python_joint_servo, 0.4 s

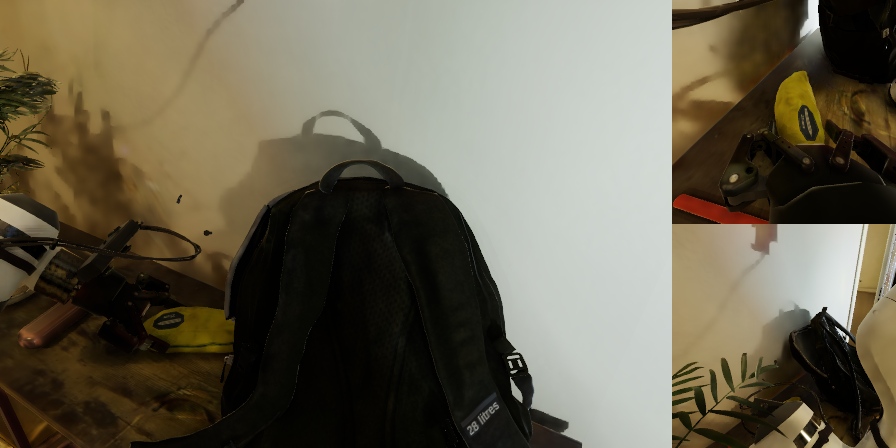R joints 27 78 2 -67 -70 116 -37, 657 147 22, 35 -74 -57, -90 -43 0, 88. Camera 261 -336 546, 79 38 -48, 45 -89 3
arm.servo_j([0.464, 1.363, 0.042, -1.176, -1.226, 2.022, -0.642])
arm.gripper.move(0.088)

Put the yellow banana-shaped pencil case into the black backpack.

arm.servo_j([0.470, 1.356, 0.038, -1.185, -1.223, 2.018, -0.648])
